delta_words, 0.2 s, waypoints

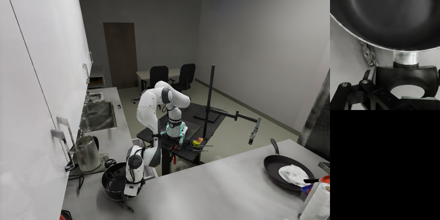R -188 884 651, -15 96 22, 77 -3 64, 88. Camera 967, 0 45 89, 100 0 0

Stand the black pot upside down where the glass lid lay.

R left 6 down 8 near 1 tipnear 1 ccw 1 tipleft 1 close 1
